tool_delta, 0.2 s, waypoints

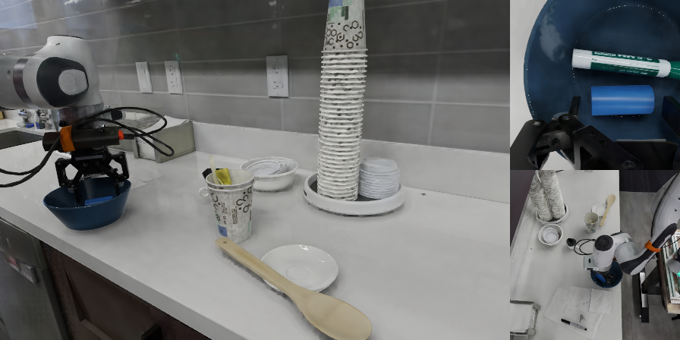R -376 306 725, -3 100 1, -96 -2 -28, 80. Camera 341, -2 33 94, 100 6 0

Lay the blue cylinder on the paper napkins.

R507503502503501500499
